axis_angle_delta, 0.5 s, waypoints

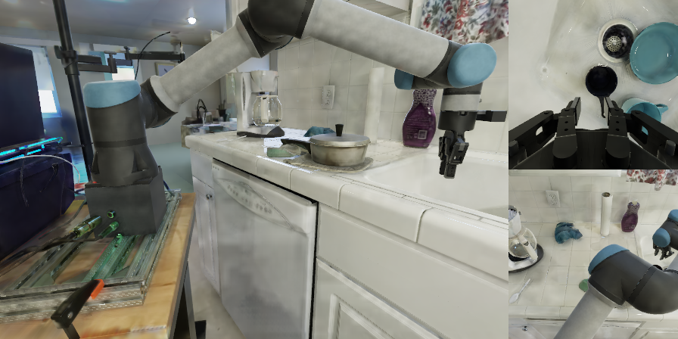R 841 -84 -13, -2 -3 -100, -50 -87 4, 32. Camera 232 -642 184, 14 95 -28, 99 -15 -2

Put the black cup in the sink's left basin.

position: -6.1 -2.9 11.9; rotation: -0.28 0.96 -0.07 0.1; gripper: 8.5
